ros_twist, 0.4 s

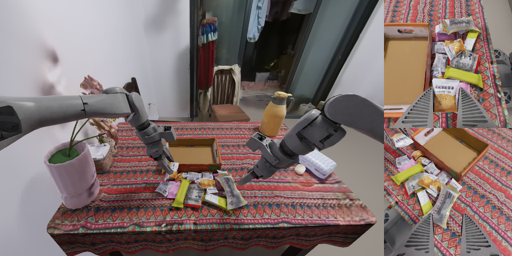R 451 -198 152, 28 25 -93, 67 -74 0, 68. L 533 116 127, 1 -35 -94, -100 0 -1, 56. Base. Camera 49 23 678, 82 0 -57, 0 -100 0

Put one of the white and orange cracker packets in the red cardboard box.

right_twist: {linear: {x: 0.000, y: 0.000, z: 0.000}, angular: {x: 0.00, y: 0.00, z: 0.00}}
right_gripper: {position: 0.067}
left_twist: {linear: {x: 0.211, y: -0.015, z: 0.015}, angular: {x: -0.36, y: -0.11, z: 1.28}}
left_gripper: {position: 0.055}
cmd_vel: {linear: {x: 0.000, y: 0.000}, angular: {z: 0.000}}
